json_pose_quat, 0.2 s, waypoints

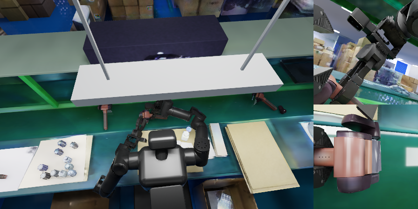R 465 43 86, 1 36 -93, 100 0 1, 30. L 402 112 195, 90 -41 16, 2 -33 -94, 67. Camera -192 35 1347, 53 -4 -85, -9 -100 -1
{"right": {"position": [0.465, 0.043, 0.086], "rotation": [0.127, -0.693, -0.697, -0.132], "gripper": 0.030}, "left": {"position": [0.402, 0.112, 0.195], "rotation": [0.313, -0.425, 0.488, -0.695], "gripper": 0.067}}

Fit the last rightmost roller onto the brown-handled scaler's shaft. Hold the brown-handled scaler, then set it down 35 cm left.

{"right": {"position": [0.465, 0.041, 0.064], "rotation": [0.124, -0.693, -0.698, -0.131], "gripper": 0.068}, "left": {"position": [0.401, 0.111, 0.194], "rotation": [0.311, -0.423, 0.489, -0.696], "gripper": 0.068}}
